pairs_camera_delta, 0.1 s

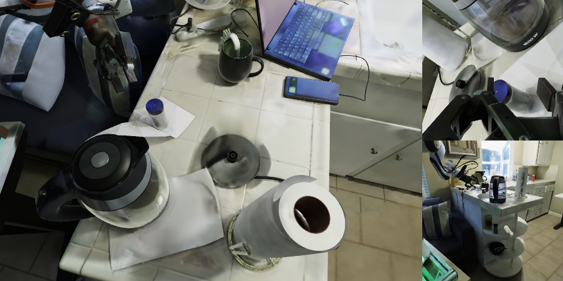R -205 -136 548, 39 92 5, -73 27 63, 53. Camera 876, 1 -45 -89

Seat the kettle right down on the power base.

position x=-4 y=+8 z=-46 rotation rx=-10.8 ry=-8.2 rz=-2.2 grip=+1
